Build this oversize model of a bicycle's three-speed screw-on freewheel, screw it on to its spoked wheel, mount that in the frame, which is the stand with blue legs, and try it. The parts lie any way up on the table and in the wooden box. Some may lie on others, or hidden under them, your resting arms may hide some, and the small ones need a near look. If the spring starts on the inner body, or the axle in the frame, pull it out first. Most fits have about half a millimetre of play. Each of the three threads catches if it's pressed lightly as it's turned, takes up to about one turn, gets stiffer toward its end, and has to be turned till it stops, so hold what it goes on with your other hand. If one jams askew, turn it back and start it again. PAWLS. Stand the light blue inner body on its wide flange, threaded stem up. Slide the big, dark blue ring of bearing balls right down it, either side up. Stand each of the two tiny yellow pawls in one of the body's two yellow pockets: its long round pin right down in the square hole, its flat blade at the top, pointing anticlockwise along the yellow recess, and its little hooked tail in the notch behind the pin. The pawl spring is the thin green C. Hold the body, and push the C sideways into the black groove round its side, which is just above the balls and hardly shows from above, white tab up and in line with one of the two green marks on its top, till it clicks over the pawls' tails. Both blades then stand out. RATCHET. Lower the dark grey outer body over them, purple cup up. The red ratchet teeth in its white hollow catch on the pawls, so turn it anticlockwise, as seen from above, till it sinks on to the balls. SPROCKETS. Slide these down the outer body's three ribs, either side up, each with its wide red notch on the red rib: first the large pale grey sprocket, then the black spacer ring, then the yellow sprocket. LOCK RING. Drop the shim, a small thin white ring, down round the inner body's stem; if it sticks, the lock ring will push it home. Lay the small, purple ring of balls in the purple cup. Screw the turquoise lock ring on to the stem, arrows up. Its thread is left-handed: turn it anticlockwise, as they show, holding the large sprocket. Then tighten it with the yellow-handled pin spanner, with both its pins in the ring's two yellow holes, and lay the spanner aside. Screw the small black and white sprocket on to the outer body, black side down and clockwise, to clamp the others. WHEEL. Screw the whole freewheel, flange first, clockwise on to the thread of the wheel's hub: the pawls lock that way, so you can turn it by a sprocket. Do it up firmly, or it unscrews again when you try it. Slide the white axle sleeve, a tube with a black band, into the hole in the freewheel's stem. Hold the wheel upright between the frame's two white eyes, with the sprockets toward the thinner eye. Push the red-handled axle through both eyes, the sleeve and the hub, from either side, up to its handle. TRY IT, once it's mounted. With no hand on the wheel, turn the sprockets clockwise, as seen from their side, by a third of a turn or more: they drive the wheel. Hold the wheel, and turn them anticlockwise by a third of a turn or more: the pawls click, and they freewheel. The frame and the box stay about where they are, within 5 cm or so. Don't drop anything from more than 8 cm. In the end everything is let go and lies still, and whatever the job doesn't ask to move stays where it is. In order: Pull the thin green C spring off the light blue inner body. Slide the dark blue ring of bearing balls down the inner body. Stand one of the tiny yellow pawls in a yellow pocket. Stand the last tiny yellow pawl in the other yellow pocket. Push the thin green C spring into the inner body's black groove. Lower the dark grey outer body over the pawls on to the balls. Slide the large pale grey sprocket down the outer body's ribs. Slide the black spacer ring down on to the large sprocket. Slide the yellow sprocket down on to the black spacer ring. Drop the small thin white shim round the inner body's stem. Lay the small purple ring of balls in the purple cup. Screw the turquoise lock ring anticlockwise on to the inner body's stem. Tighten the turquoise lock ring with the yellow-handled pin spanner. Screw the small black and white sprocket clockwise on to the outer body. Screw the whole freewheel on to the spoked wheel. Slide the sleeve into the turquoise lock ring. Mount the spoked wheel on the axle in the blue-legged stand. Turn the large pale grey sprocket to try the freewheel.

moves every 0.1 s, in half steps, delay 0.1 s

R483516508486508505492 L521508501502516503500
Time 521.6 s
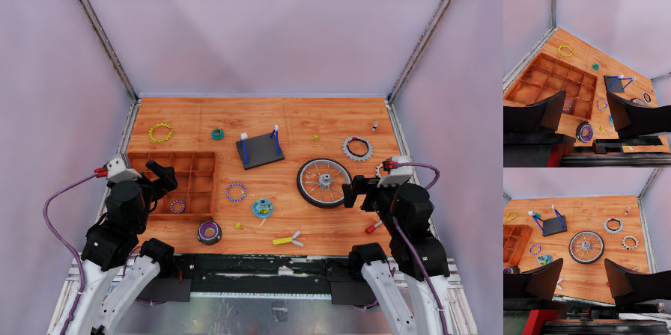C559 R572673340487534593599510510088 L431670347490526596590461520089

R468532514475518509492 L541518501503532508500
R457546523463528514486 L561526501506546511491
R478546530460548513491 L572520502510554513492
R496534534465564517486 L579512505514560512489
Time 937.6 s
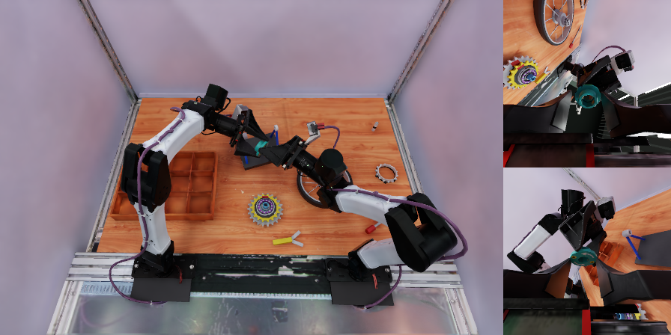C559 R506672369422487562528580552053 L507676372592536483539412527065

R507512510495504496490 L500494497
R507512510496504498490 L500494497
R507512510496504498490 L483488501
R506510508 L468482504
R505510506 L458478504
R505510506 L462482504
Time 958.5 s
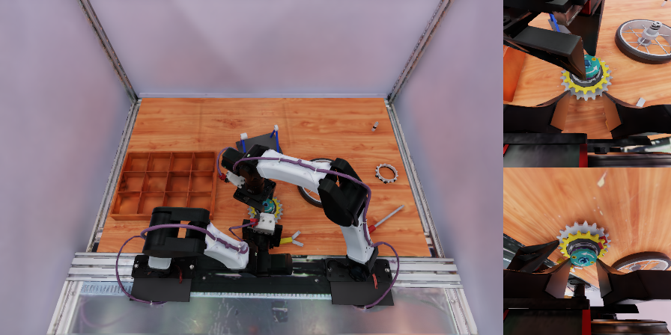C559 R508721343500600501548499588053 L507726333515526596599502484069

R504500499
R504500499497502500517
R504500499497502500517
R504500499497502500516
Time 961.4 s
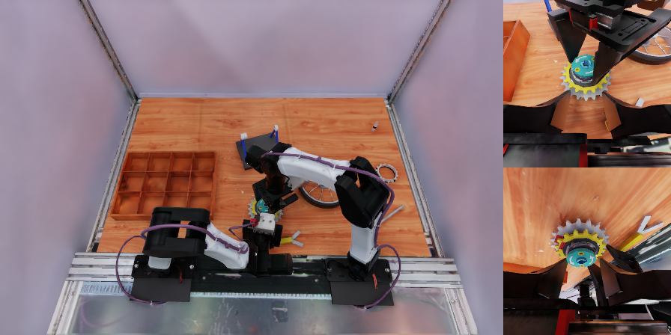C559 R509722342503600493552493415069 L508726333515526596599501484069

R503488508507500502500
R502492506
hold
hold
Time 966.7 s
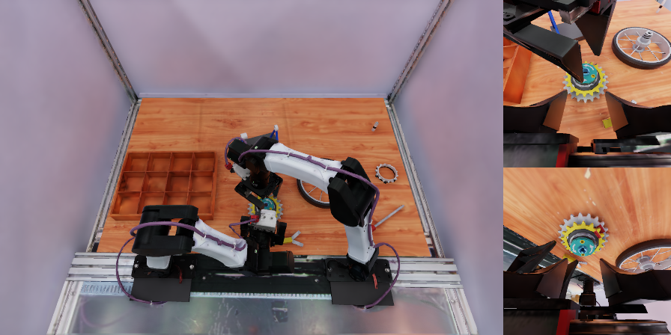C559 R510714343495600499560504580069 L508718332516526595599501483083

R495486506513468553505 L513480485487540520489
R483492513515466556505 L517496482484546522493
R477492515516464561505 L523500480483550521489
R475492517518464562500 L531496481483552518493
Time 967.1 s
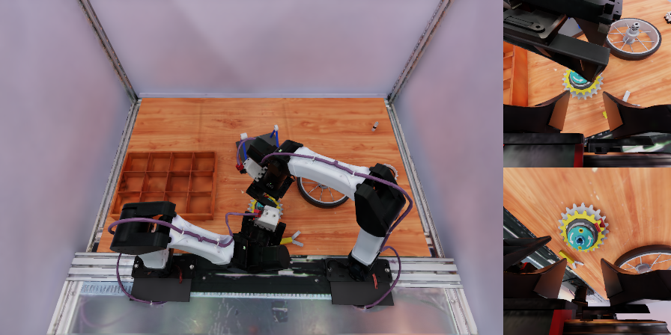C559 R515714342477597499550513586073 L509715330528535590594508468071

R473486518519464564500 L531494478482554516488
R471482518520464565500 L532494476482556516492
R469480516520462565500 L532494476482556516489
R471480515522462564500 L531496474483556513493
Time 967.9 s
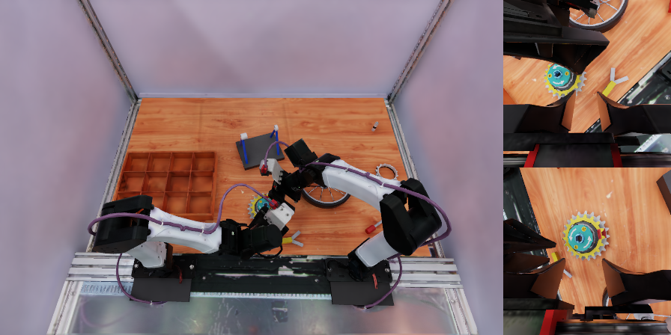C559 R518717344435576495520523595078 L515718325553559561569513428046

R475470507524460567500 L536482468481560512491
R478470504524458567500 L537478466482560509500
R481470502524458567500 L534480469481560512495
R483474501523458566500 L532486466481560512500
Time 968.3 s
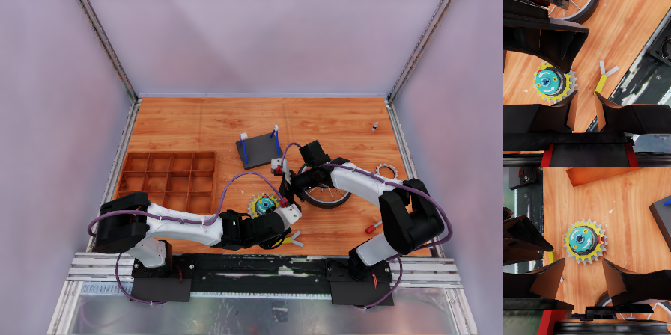C559 R519717345419558490502520598080 L518718322559569541550509414037

R486484495519460564500 L529496465483560513500
R490490490518460562500 L524506466483560513500
R489496489516468551500 L517514469487548510500
R486498485513476540500 L513514477491536505500
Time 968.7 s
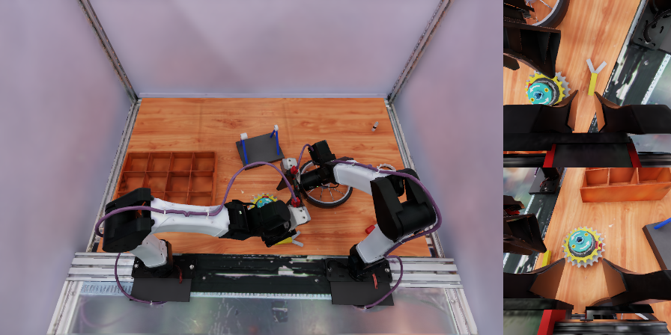C559 R519717347410539481485512598080 L521718319560577521529503404035

R485494487510484530500 L512512483496524498500
R487496487507488525500 L514508489498518494500
R491502489505490519500 L515508493500514493500
R493508490503492518500 L516510495500512493500
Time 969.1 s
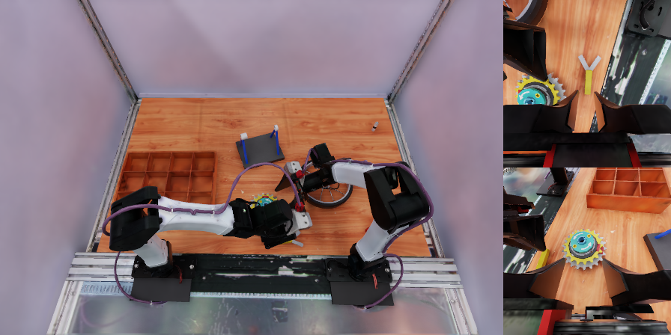C559 R519719346408531477477506597080 L521721317558580513520501402035

R494508492502494516500 L516512498500512493500
R493502490501494514500 L516508498500512490500
R492496493501494514500 L516502501500510490500
R492492493501496514500 L516496501501508489500
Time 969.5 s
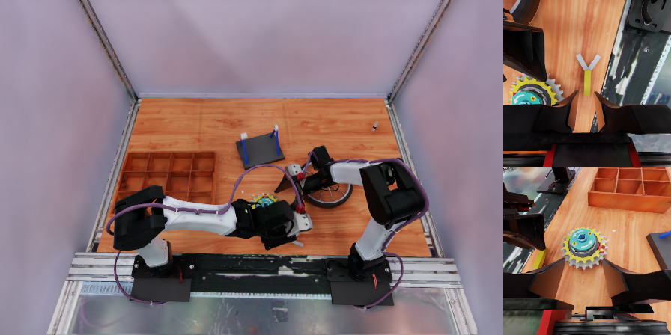C559 R519721346408529476476505597080 L521724316557581511519500402035

R492490493500496513500 L517494499501508489500
R492488493500496513500 L517494499501508489500
R492488493499496511500 L516494498501508489500
R494490492499496511500 L514496499501508492500
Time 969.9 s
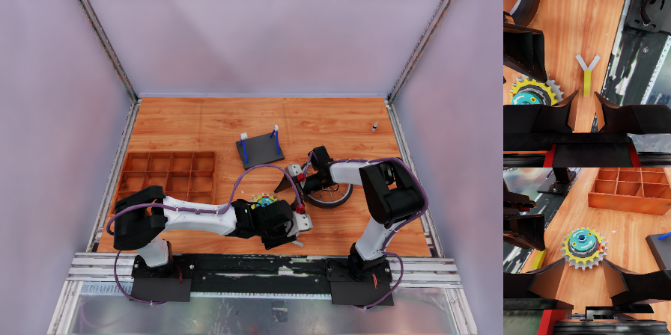C559 R518721346407528475475504597080 L521724316558581510518500402035

R496494495499498508500 L510496500502506493500
R498498497 L508494501501504494500
L503498500
hold
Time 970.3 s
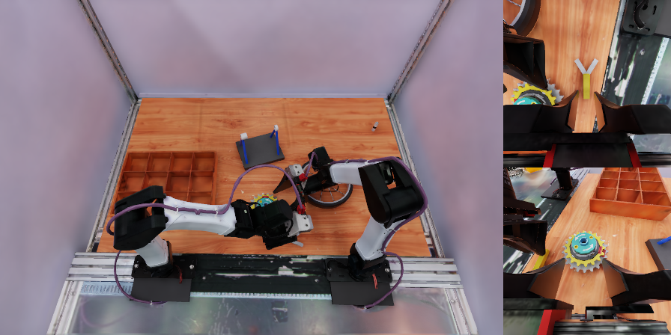C559 R518720345406524474474503596080 L523723316561578509514500401035

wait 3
L502500499
L506502498
L509506495
L512508496500502500500
L512512496
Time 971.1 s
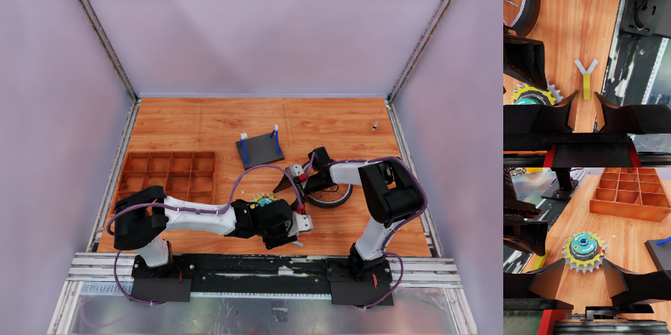C559 R518720345406523474474502596080 L523724316562578509514500401035

L512514499
L510510497
L508512497
L505516496
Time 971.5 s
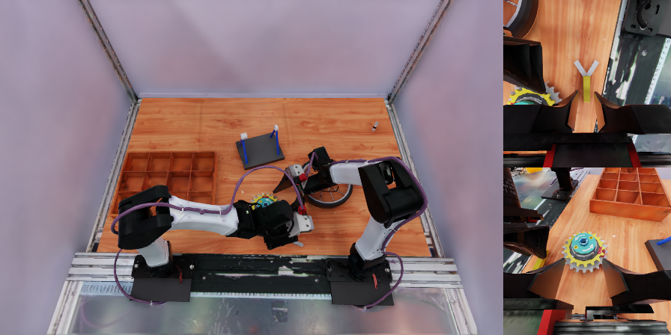C559 R518720345406523474474503596080 L524725317562578509514500401035

L502516496
L502520496
L502520496
L505516496
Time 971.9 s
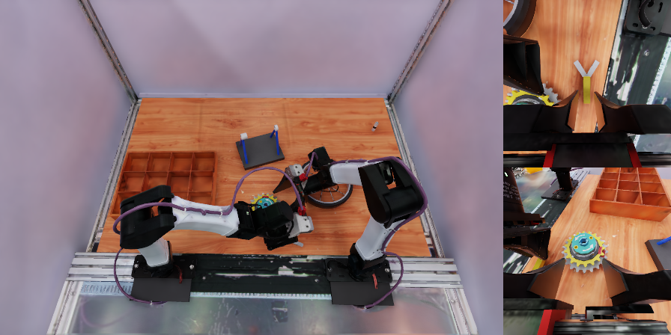C559 R518720345406523474474503596080 L524727317562578509514500401035

L502520496
L504520495
L502516496
L502512496
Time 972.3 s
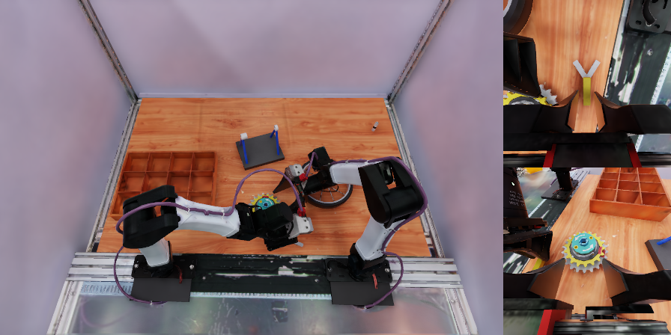C559 R518720345406523474474503596080 L524729317562578509514500401035

L503506498
L504504495
L502506496
L500506497
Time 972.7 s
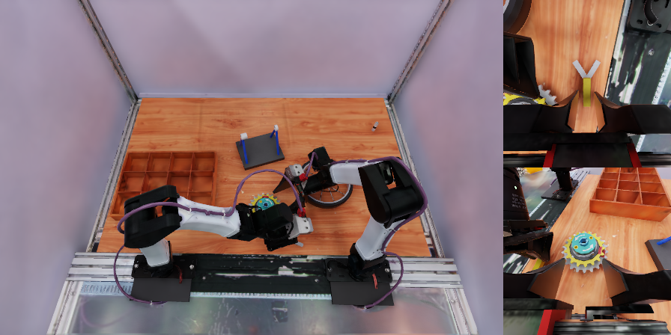C559 R518720345406523474474503596080 L525730317562578509514500401035

L500504497
hold
hold
L500500497500500500466
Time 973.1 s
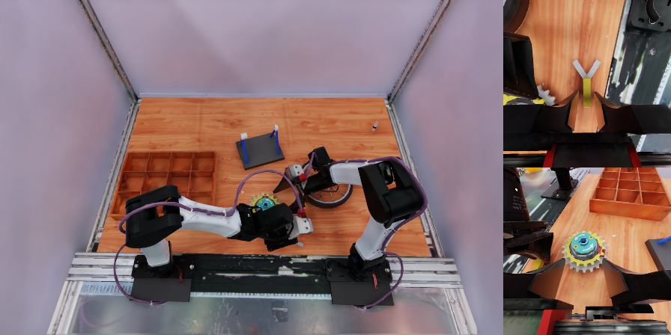C559 R518720345406524474474503597080 L525730317562578509514500401035

L500500497500500500466
L500500497500500500478
L500500497500500500486
L500500500500500500486
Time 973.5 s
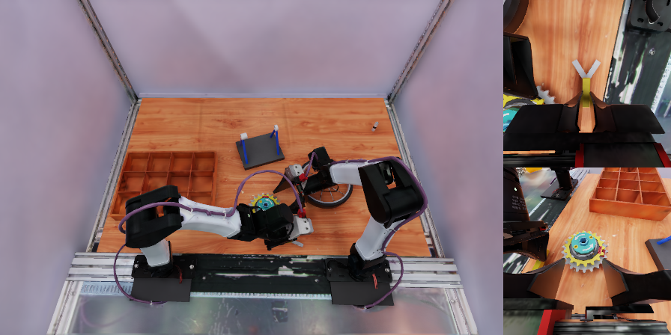C559 R518720345406524474474503597080 L525730316562578508514500401016

L500500500500500500486
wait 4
R503504500
R507508502502498499500
R507510502
R506510501
R499508506
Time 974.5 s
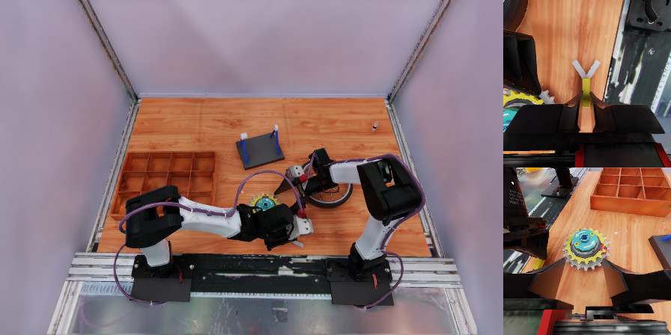C559 R519722345407524474474505596080 L525730316562578508514500401016

R498504507506498501500
R498508507
R497510510506498501500
R497510510507498502500
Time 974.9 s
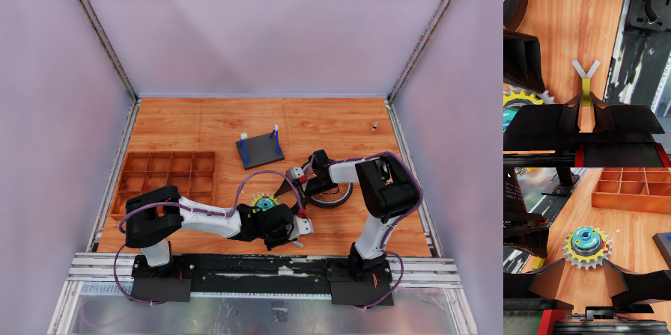C559 R519724344407524473474506596080 L525730316562578508514500401016

R497512510507498502500
R497512510507500502500
R497514510507500502500
R498512507
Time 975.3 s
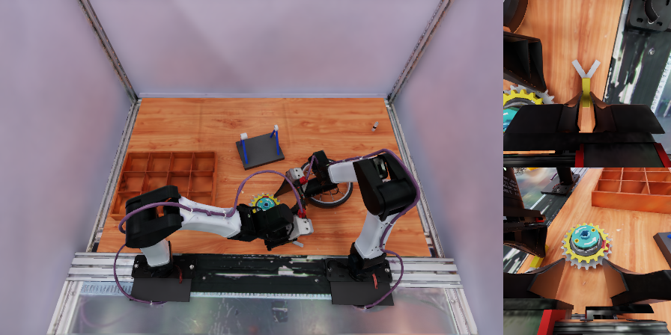C559 R519725345407523473473505596080 L525730316562578508514500401016

R499512506
R500506503
R500506503
R500506503
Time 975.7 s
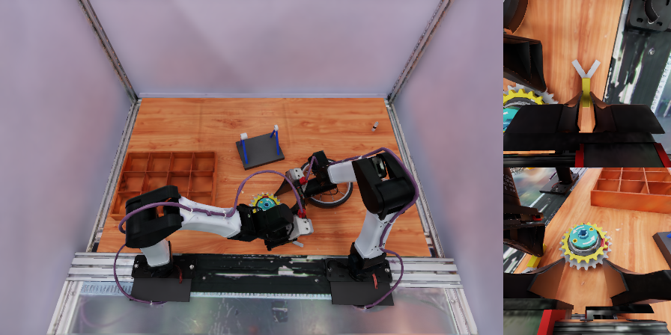C559 R519726345407523473473504596080 L525730316562578508514500401016

R500506503
R500506503
R500506503
R500500500500500500500
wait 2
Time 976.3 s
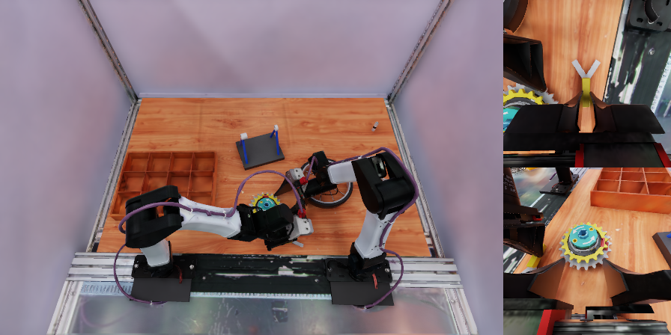C559 R519726345406523473473504596080 L525730316562578508514500401016

hold
R500500500500500500460
R500500500500500500460
R500500497499500498460
R500502497499500498460
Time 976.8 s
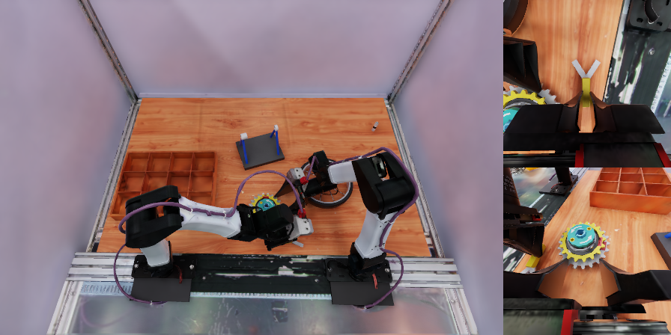C559 R519726345406522474474504596066 L525730316562578508514500401016

R500502497499500498460
R502502499499500498460
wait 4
L500462500
L500422500
L492402506500492500490
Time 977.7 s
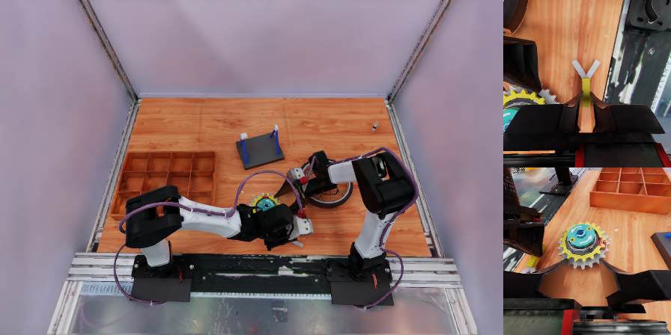C559 R519726345406522474474504596066 L524730316561579508514500401016

L489386511502484499490
L471408522500468500490
L454442528499454506490
L441466535497444510490
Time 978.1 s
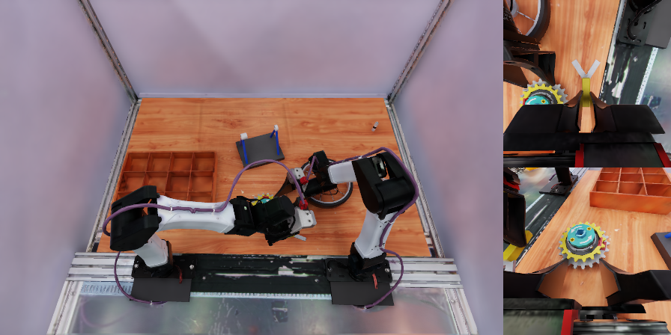C559 R519726345406522474474504596066 L524717317563577511518500402016

L436474539496438508490
L436472542498436507490
L434470546498432504490
L431472548499432506490
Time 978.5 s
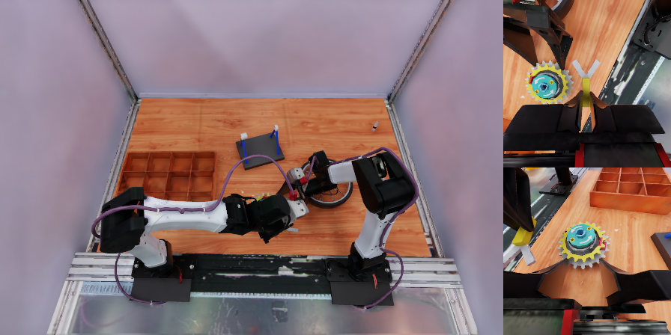C559 R519726345406522474474503596066 L518714321556580524541499409016

L431476548499432506490
L445480537501446504490
L450480533501452504490
L456478531502456503490
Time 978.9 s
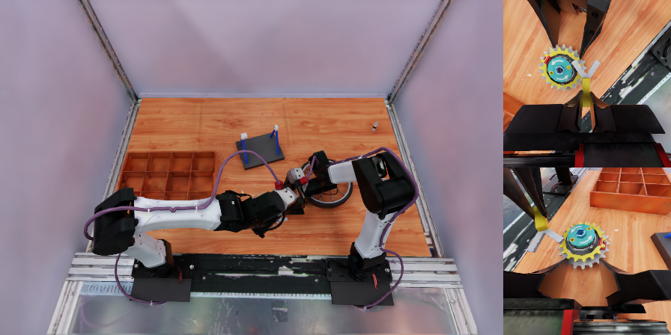C559 R519726345406522474474503596066 L511713325546581535562499422016

L457474533503458500490
L465470530504462499490
L472474526506470498490
L477482523506474498490
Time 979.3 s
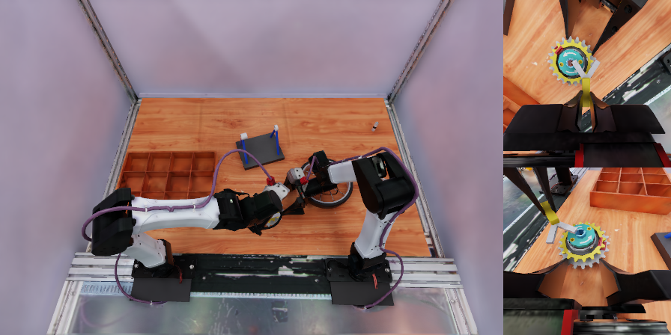C559 R519726345406522474474503596066 L506713327539583541573500431016

L480488523506478498490
L479492521504478499490
L479496521506480501490
L479496519506482501490
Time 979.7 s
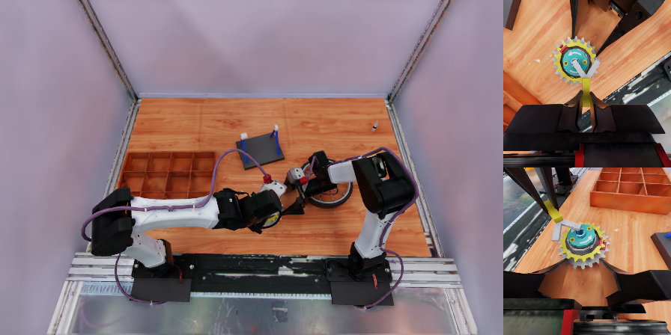C559 R519726345406522474474503596066 L505713329537582543577499436016

L479496516506486501490
L481496515504486502490
L484494515506488501490
L484490515506488501490
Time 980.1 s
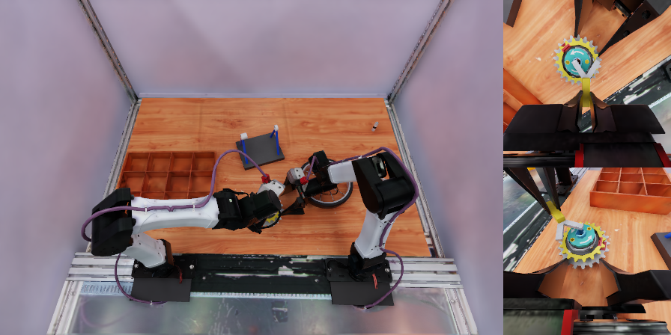C559 R519726345406522474474504596066 L505713329536582544578499438016

L484490515506490501490
L485492514506490501490
L488494507504494502490
L490498503
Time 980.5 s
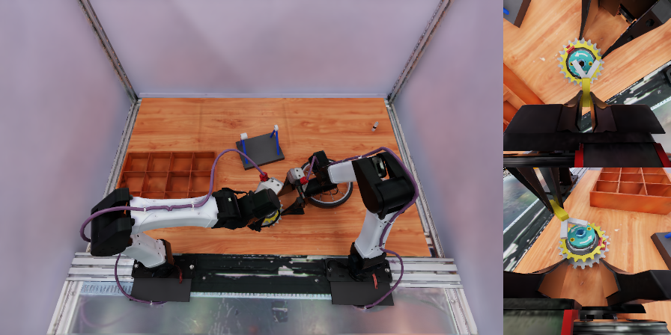C559 R519726345406522474474504596066 L504712331535581547581500441016

L493500498
L496502498
hold
hold
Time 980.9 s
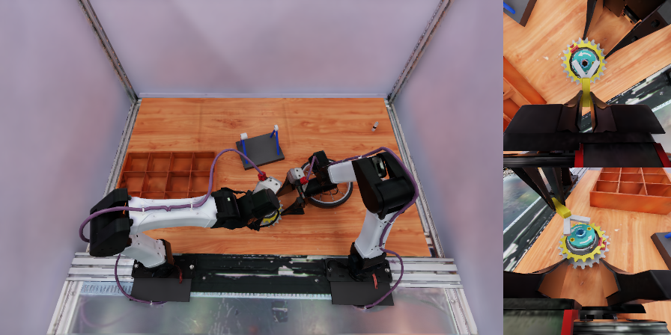C559 R519726345406522474474504596066 L503712331533581548581501442016

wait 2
L500502500
L498504501
L500508503
L501510504
L504508505
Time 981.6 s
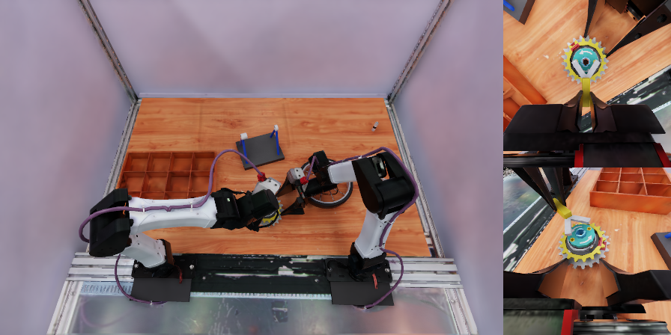C559 R519726345406522474474504596066 L502713331532582548582502442016

L506502505
L511498504
L514496505501502494490
L514496505501502494490
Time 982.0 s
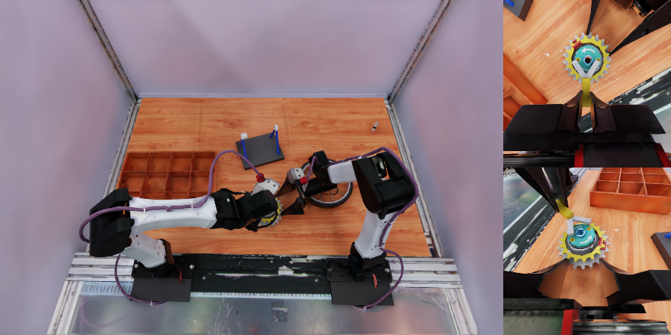C559 R519726345406522474474504596066 L501714331531582548582503443016

L514496505501502494490
L512496503
L508498501
L506500498
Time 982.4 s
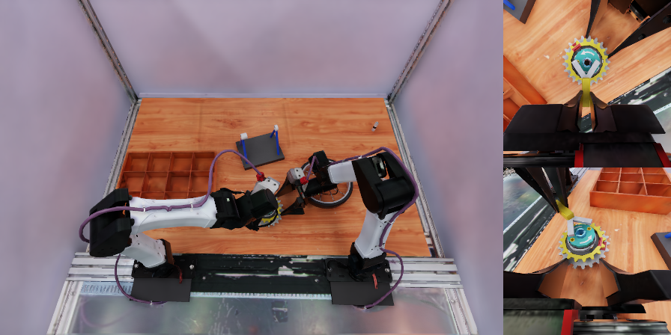C559 R519726345406522474474504596066 L502714332532581548582502443016

L503500498
hold
hold
hold
